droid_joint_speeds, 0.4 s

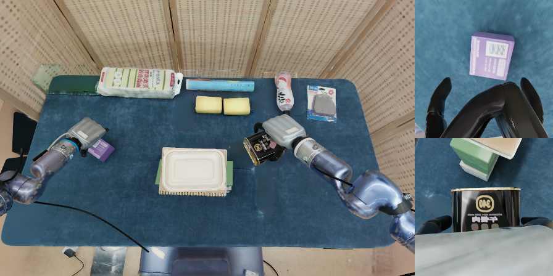R joints 35 -63 56 -98 52 18 217, 467 -197 204, -19 32 -93, 91 42 -5, 92, tips -12 79 135, -18 156 142, -26 78 90, -36 77 70, -51 84 60. L joints -56 -66 3 -70 67 24 7, 491 392 97, -16 4 -99, 89 -43 -16, 89, tips 27 72 133, 40 149 140, 37 73 85, 46 78 65, 62 74 56. Camera 230 -13 859, 36 0 -93, 3 -100 1

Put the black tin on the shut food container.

[0.63, -0.10, 0.56, -0.62, -0.31, 1.56, 0.89, 0.52, 0.000, 0.000, 0.000, 0.000, 0.000, 0.000, 0.000, 0.000, 0.000, 0.000, 0.000, 0.000, 0.000, 0.000, 0.000, 0.12, -0.23, 0.01, 0.29, 0.29, 0.18, -0.11, 0.00, 0.000, 0.000, 0.000, 0.000, 0.000, 0.000, 0.000, 0.000, 0.000, 0.000, 0.000, 0.000, 0.000, 0.000, 0.000]
